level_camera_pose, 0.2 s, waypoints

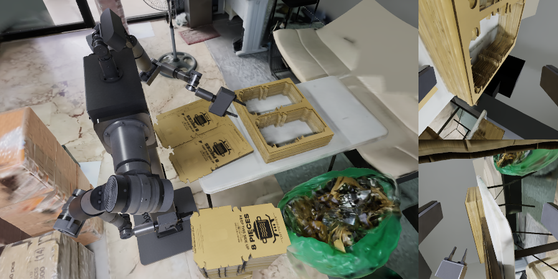R -94 1228 454, 93 16 34, -20 98 9, 80. L 170 1051 990, 89 43 -11, 45 -87 18, 79. Camera 1238, 0 80 60, 100 0 0
R477807364593516534480598509080 L543763498589543489545413518079

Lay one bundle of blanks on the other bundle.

L539765500591539488541412524080
